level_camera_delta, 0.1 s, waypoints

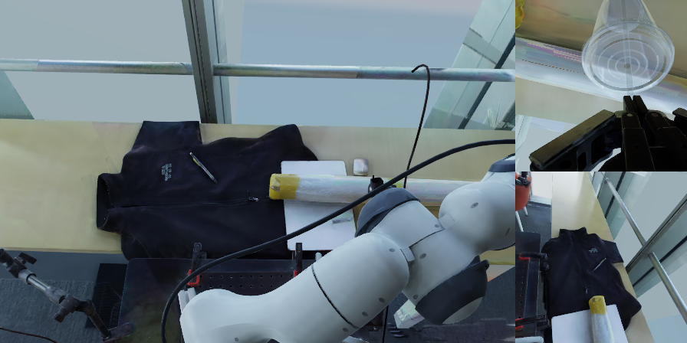R 624 1089 570, -13 86 49, -96 2 -29, 5. Camera 1263, 0 85 52, 100 0 0

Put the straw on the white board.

R494486497499498503495
